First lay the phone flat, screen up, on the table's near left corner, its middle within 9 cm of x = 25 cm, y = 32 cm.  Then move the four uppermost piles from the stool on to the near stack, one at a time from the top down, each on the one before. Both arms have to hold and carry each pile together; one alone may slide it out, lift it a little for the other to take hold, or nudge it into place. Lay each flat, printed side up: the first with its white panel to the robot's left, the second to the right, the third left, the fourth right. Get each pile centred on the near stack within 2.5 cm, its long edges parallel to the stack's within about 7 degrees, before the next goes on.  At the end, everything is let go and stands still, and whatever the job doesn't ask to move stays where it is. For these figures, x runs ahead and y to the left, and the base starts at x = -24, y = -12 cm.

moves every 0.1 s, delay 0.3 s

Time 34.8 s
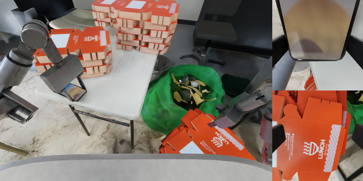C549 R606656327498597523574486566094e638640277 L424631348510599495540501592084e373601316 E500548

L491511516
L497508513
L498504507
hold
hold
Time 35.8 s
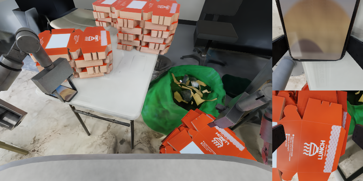C549 R606656327498597523574486566094e638640277 L411639354510599495535501593086e362604310 E500548

hold
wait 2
L500493499
L499485497
L503479489
L508475481501502499500
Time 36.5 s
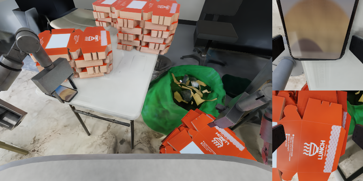C549 R606656327498597523574486566094e638640277 L411638354510599495535501594095e363604310 E500548

L520485484501506497500
L532495490500509496500
L546498489499512494500
L557499486500514492500
L560500483500515490500
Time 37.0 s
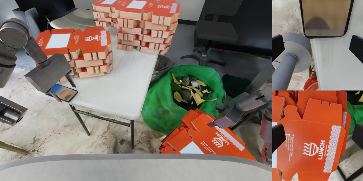C549 R606656327498597523574486566094e638640277 L417629348513599496540499592095e365602312 E500548

L560500481500515489500
L560500479500514489500
L559500478500513488500
L558501477500512487500
L558501476500512487500
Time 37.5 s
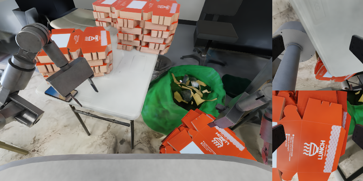C549 R606656327498597523574486566094e638640277 L447629340527596491562490578095e381607315 E500548

L558502475501511486500
L558503474501510485500
L558504474502509485500
L558504474502508485500e521522484
L557506474503508485500e518522482
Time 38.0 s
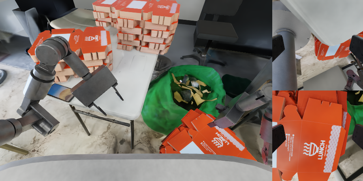C549 R606656327498597523574486566094e638640277 L479629327548586484573471562095e397617312 E500548

L557508475504507485500
L557511477505506485500
L557512478506505484500
L557515480507503484500e513526470
L557518482508502485500e512524469
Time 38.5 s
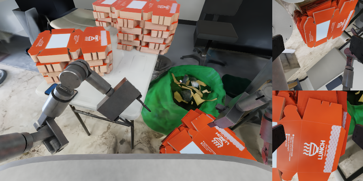C549 R606656327498597523574486566094e638640277 L511632314568571480570446547095e409630301 E500548

L555522488511501486500
L555525492513499487500
L552530499515498489500
L549533505517497490500
L540532510516495493500e520514461
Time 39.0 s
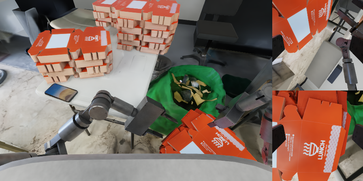C549 R606656327498597523574486566094e638640277 L542642306585552488553421531095e419644283 E500548

L533530513515494496500e521510465
L522521510511496497500
L512514506506498499500
L505506503
Le503501495
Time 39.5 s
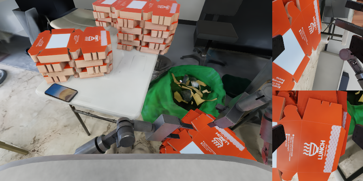C549 R606656327498597523574486566094e638640277 L564658310591541508540409508095e428652265 E500548

Le502501496
hold
B497501505
B494503511
B490505515
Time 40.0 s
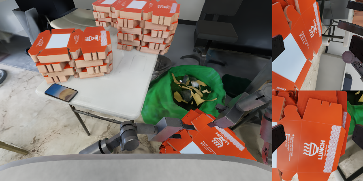C549 R606656327498597523574486566094e638640277 L566661311591540511540408504095e430652262 E500548

B488506517
B487507519
B487507519
B488507520
B488507520
B488507520
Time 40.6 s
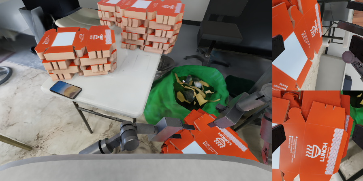C550 R603656331498597523574486565094e635640281 L563661315591540510540408504095e427652267 E500548

B487507520
B491505514
B494503509
B497502505
hold
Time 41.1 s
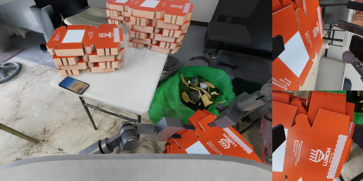C549 R603654337498597523574486566094e636639286 L564660320591540511540408504095e428651272 E500548

hold
hold
E470508
E470508
E489503
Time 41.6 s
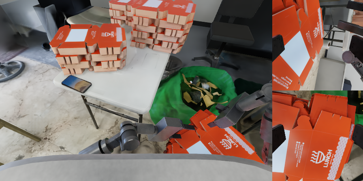C549 R600656336498597523574486565094e632641285 L560661320591540510540408504095e424653271 E499549

hold
hold
R501505499499502504460 L500501501
R501509499499505508460 L500502502
R505518496498511516460 L500502502499500499500
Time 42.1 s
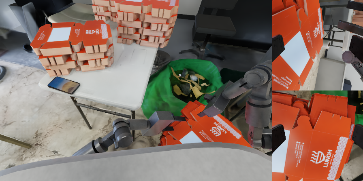C551 R594653339496597523567486573094e632639291 L557658319589540520539408508095e426650256 E494550

R508525493497515524473e519519440 L500502502
R515525483497519528489e519519421 L501504504498499499500e504501496
R522522475497522529500 L501505505497499498500e504501496
R526516468498523527500 L502506503497499499500
R529511464499523526500 L503508503
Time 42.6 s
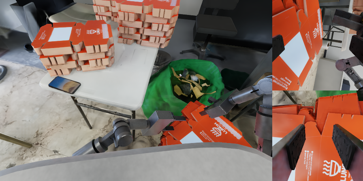C551 R596661338471593523580510559036e636645272 L557659320590539520538408510095e426650257 E494550

R532507461501522524500 L504507501500502500500
R533504459502522522500 L505507499502503501500
R535503459502521521500 L504507499502503502500
R536501459502520520500 L504506499502504502500
R538501460503520520500 L502505501502503502500
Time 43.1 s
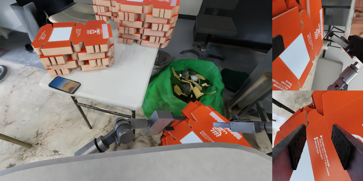C551 R612667320443571542582552524034e633650227 L558662321590539518537408511095e427649257 E494550

R540501461505520520500 L501505501501502502500
R542503463505520520500 L501507501
R543505466505519520500 L500508501
R544510472506518520500 L500510500
R545515476507518521500 L500511500
